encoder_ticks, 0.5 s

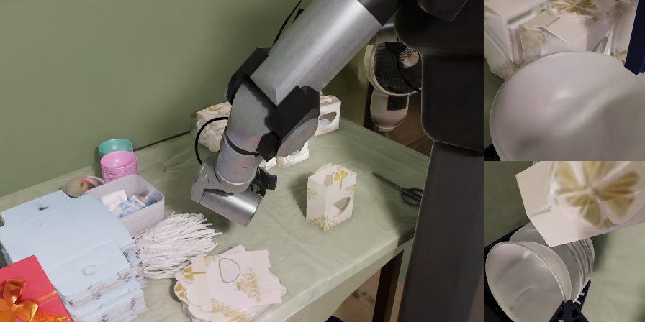R joints -52 -12 49 -63 -57 58 -31, 382 103 95, 12 48 -87, -24 -84 -49, 2. L joints -29 38 -71 -44 24 -43 67, 396 148 43, 61 -72 -34, -77 -64 0, 81. Camera -418 836 707, 67 -55 -51, -64 -77 0
1452,1916,2606,1329,1402,2708,1696,2,1716,2479,1239,1545,2322,1554,2816,81

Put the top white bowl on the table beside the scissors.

1432,1882,2620,1260,1390,2730,1742,0,1716,2479,1239,1545,2322,1553,2816,73
